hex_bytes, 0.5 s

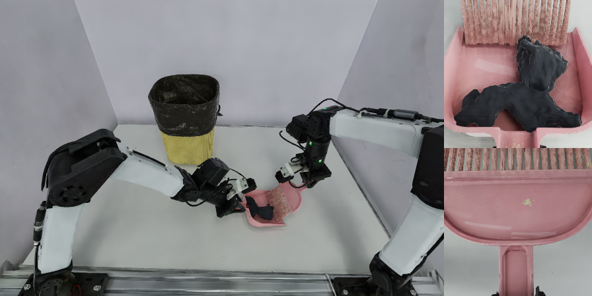R 292 530 451, 13 99 1, -16 1 99, 21. L 75 607 410, 74 67 13, 17 0 -99, 26. Camera 655, 1 65 76, 100 -2 0

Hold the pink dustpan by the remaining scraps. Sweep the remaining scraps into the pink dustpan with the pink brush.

5CB8036B78438356A8FFF800800800800800800FFF
